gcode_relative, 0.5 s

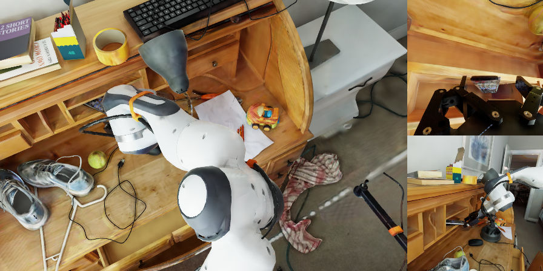R 731 6 307, 65 46 -60, -57 82 0, 89. Camera 32 -61 1311, 46 -16 -87, -33 -94 0

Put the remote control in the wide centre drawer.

G91 G1 X0.1 Y-0.1 Z-0.3 A-0.1 B-0.2 C-0.1 S49.0
